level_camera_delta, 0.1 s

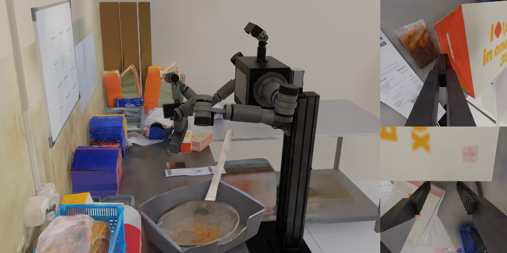R -52 782 2025, 11 98 -18, -99 12 3, 39. L -54 792 1829, 0 81 58, 30 -56 78, 0. Camera 885, 0 34 94, 100 0 0

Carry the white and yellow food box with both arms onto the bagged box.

R513491516497505501499 L506489529504501500500
